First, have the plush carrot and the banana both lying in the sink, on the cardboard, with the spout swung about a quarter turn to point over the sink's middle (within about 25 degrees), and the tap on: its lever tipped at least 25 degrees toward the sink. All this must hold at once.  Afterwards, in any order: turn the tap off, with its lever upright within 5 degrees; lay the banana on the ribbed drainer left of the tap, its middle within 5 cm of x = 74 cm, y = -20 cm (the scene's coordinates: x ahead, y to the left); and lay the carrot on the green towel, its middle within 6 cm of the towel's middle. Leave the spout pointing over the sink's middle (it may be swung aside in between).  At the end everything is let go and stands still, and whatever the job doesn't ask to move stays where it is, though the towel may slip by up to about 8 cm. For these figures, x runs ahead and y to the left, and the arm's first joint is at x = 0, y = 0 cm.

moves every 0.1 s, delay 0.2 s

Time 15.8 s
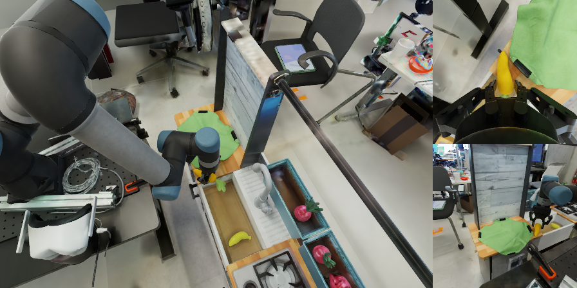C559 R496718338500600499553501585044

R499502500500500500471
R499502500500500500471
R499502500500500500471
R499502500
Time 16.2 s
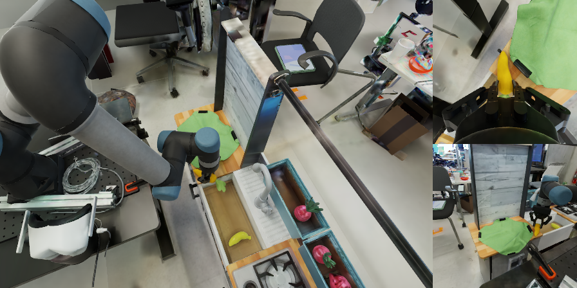C559 R497718338500600499553500585029

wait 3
R499488500
R499475500
R505467492500502501490
R511461484500504500490
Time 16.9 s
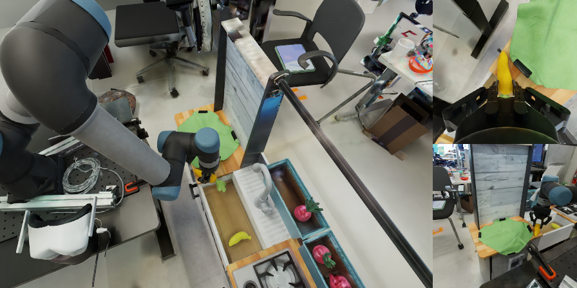C559 R497718338500600499553500585029

R525471465500509500490
R538482448500513500490
R544495440500515500490
R546504437500516500490
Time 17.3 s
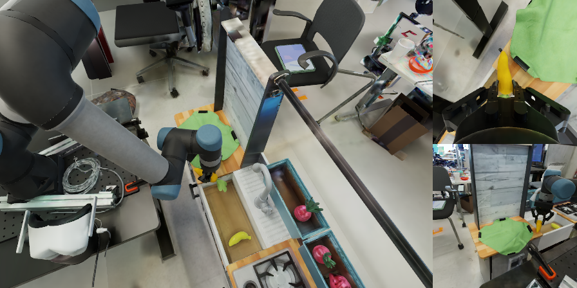C559 R499711335499600499556501583029

R536524450500513500490
R526540463500509500490
R516556477500506500490
R509567487500503500490
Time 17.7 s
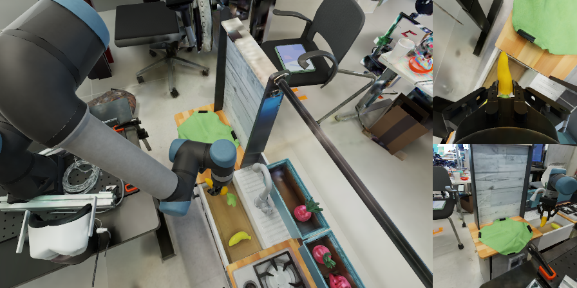C559 R508712322499600500565501576029

R505565493
R503559496
R502550497
R502542498
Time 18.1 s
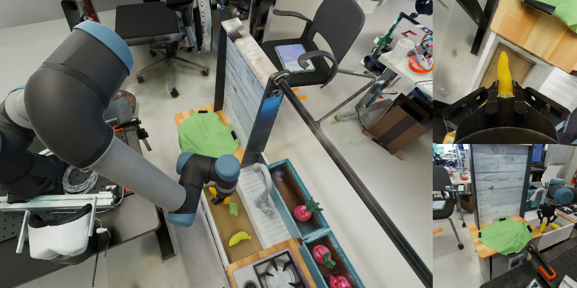C559 R511727318499600500567501574029

R501528498500501499521
R501517498500501499521
R501509498500501499522
R502503498500501499522
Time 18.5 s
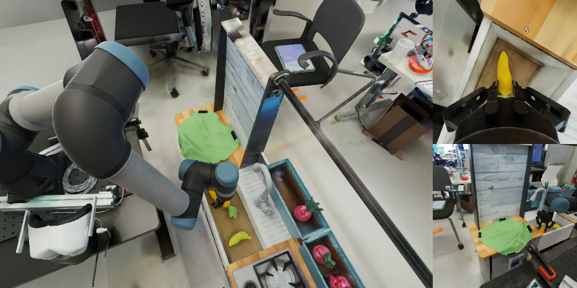C559 R511738318499600500568501574029

R502501498500501500520
R502499498500501500507
R502499498
hold
